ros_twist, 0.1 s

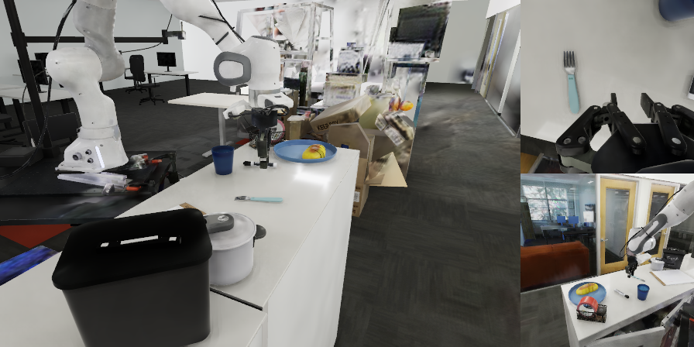R 552 -205 74, 0 0 -100, 18 98 0, 39. Camera 496 -1098 409, 5 92 -38, 100 -5 0

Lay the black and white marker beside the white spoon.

twist: {linear: {x: 0.005, y: 0.134, z: 0.026}, angular: {x: 0.00, y: 0.00, z: 0.00}}
gripper: {position: 0.038}
